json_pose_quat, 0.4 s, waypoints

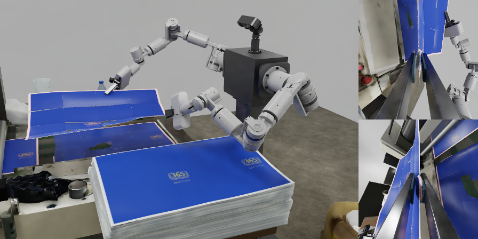R 677 -424 342, 76 51 -40, 2 -64 -77, 9. L 453 0 324, 11 -89 -44, -7 -45 89, 9. Camera 985 1615 924, -32 -88 -34, -94 34 0
{"right": {"position": [0.677, -0.424, 0.342], "rotation": [0.391, -0.820, 0.171, -0.382], "gripper": 0.009}, "left": {"position": [0.453, 0.000, 0.324], "rotation": [0.526, 0.848, 0.000, 0.065], "gripper": 0.009}}

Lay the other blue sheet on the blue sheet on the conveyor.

{"right": {"position": [0.672, -0.450, 0.335], "rotation": [0.374, -0.827, 0.167, -0.384], "gripper": 0.000}, "left": {"position": [0.450, -0.025, 0.319], "rotation": [0.522, 0.851, -0.005, 0.064], "gripper": 0.000}}
